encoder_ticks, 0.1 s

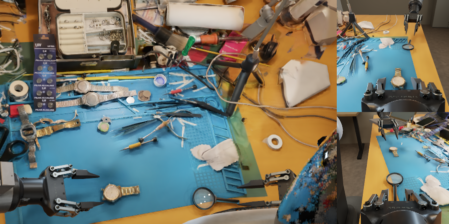R joints -93 35 34 107 20 9 -63, 246 -177 44, 10 84 -53, 99 -11 0, 35. L joints 86 -47 -34 -106 -15 -3 70, 270 137 46, 13 -88 -46, -99 -14 0, 56. Camera -7 201 947, 44 -22 -87, -10 -97 20
990,2450,2437,3267,2275,2148,1331,35,3022,1515,1662,840,1877,2012,2844,56

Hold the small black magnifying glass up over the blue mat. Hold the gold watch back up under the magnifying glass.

993,2449,2435,3266,2274,2144,1331,34,2994,1514,1691,866,1874,1993,2854,55
